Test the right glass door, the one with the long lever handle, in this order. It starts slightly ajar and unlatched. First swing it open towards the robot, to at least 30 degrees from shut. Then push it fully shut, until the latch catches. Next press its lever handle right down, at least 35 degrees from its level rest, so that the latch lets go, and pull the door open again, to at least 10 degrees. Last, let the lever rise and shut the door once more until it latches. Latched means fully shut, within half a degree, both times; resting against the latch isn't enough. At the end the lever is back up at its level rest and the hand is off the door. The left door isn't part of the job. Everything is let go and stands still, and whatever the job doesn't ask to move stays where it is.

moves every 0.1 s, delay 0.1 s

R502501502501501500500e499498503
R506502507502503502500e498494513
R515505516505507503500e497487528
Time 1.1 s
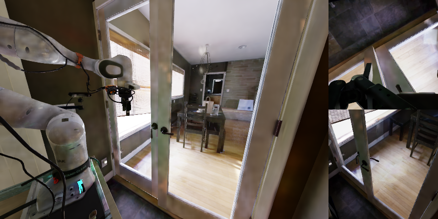C512 R438547413492599513445485582089e359478322

R526508525508511505500e499480547
R540513532510515507500e503473565
R556519534512518508500e513468579
R571523533514522508500e527466585
R585525528516525508500e543467585
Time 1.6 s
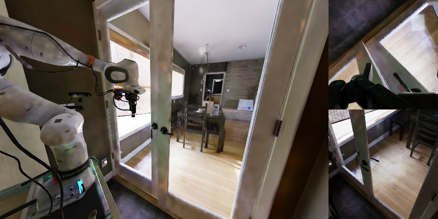C512 R446550420489596525458473587089e357474333

R595528520518528507500e558471578
R601529509519530506500e569476566
R603531497518531505500e575481552
R598530487517531504500e577487538
R590528480516529503500e573492524
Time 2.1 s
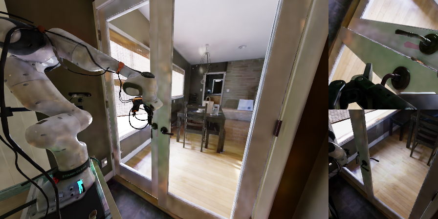C512 R482563424499586551498449586089e376464361

R577524478514526502500e564496513
R561518480512521501500e551498505
R543510487508514500500e535500501
R526502496505508500500e520500500
R514497503503504499500
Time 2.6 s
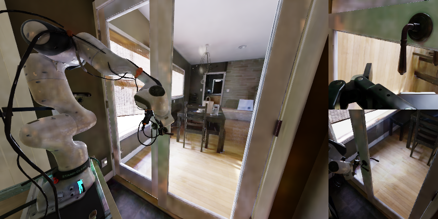C512 R506573414512578561524438575089e396462366

R508494506502502498500
R506494506
R506494505
R505494504
R504495503
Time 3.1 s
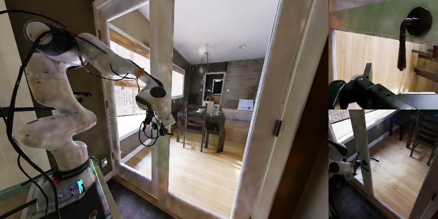C512 R507573415514578561526437574089e398462366

R503496501
R502498499
hold
hold
hold
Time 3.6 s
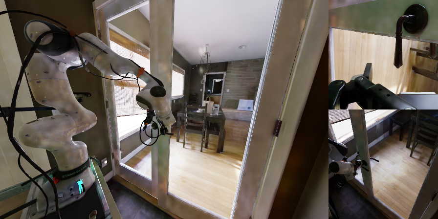C512 R509572415515577562526436573089e398462366

hold
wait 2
R504512507504497501500
R510523514508495501500
R516535520512494502500
R516532517510495503500
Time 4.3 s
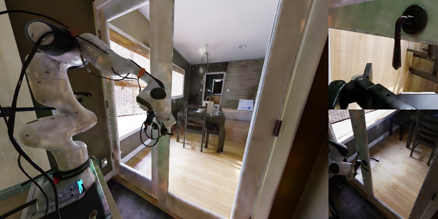C512 R509573416515575564524434572089e399462366

R518535521509495503500
R518532524508495502500
R517530525508496501500
R514527524507497501500
R511524522505497501500
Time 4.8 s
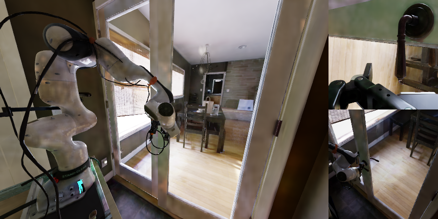C512 R513583423510568573520427565089e416465362

R508520519503498501500
R506517517
R505514515
R504513514
R503512513
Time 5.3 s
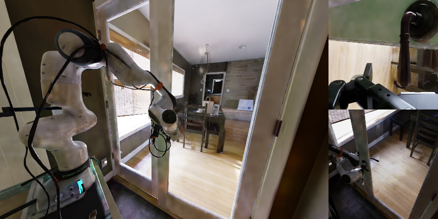C512 R515589429508564577519424562089e426468360

R503513512
R502513512
R502513511
R502511509
R502510507
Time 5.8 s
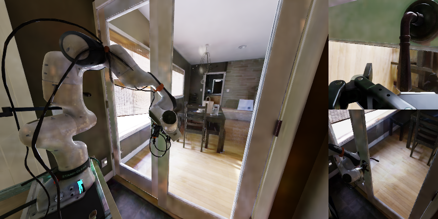C512 R516591431508564577519424562089e428469360

R502509505
R502508504
R501508504500499501460
R501508504500499501460
R501507504500499501460
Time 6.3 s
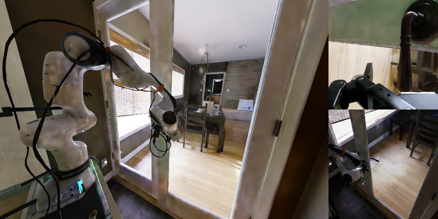C512 R516591432507564577519424562080e429470360

R502506502500500501460
R501504501500500500460
R501501499500500500460
R500499498500500500469
R499499497499500500483
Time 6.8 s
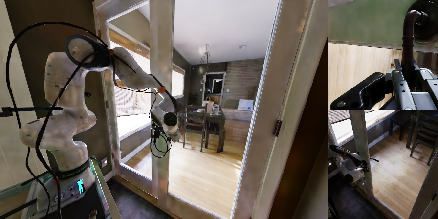C512 R516593434507564577519423561017e431471360

R499499497499500500483
R499499497499500500483
R499499497
R499499497
R499499497
R499499497
R499499497
R499499497
R499499497
R499499497
R499499497
R499499497
R499499497
R499499497
R497498492499499499490
R495498487499498498490
R491498473499495498490
R486498459499492498490
R485499457498492498490
R483499447497492499490
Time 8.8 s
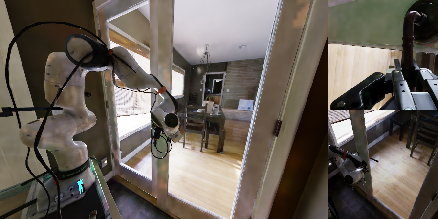C512 R515593432504562578517422561017e431471359

R482499440496492498490
R482499435496491498490
R483499431496491497490
R484499430496491497490
R486499431496491497490
